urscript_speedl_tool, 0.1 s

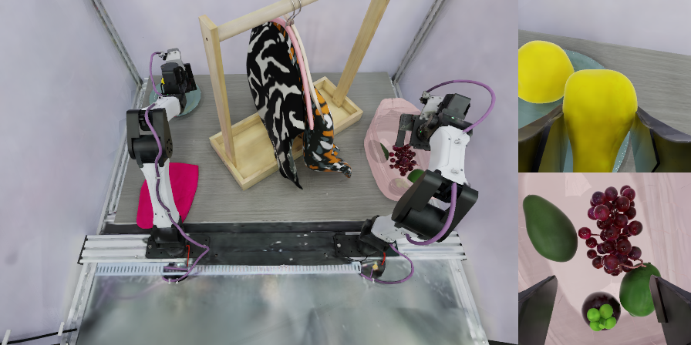R 494 748 491, 18 82 55, 98 -8 -19, 86. L -306 788 829, -9 31 95, 99 -9 13, 49. Camera 902, -1 89 46, 100 1 0

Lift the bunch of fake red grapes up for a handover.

speedl(in_tool([-0.002, 0.011, 0.018, -0.01, -0.01, 0.04]), a=5) # right
rq_move(1) # right
speedl(in_tool([-0.022, -0.004, 0.027, 0.03, -0.02, -0.05]), a=5) # left
rq_move(234) # left
